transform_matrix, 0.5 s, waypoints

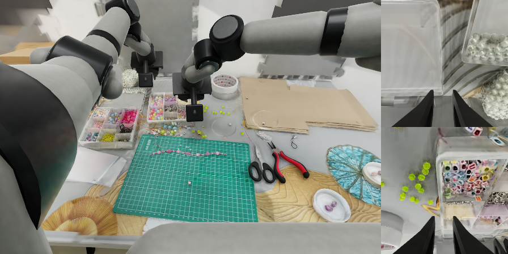R 531 59 49, 42 4 -91, -8 100 0, 19. L 679 203 36, 35 3 -94, -7 100 1, 21. Base. Camera 66 61 404, 70 0 -72, 0 -100 1
right matrix: -0.905 -0.079 0.419 0.531 -0.070 0.997 0.037 0.059 -0.421 0.004 -0.907 0.049; gripper: 0.019
left matrix: -0.936 -0.071 0.346 0.679 -0.063 0.997 0.033 0.203 -0.347 0.009 -0.938 0.036; gripper: 0.021
base: 0.000 0.000 0.000

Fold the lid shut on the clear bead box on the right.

right matrix: -0.859 -0.074 0.507 0.532 -0.064 0.997 0.037 0.058 -0.508 -0.001 -0.861 0.036; gripper: 0.020
left matrix: -0.937 -0.069 0.341 0.678 -0.062 0.998 0.031 0.204 -0.343 0.008 -0.939 0.016
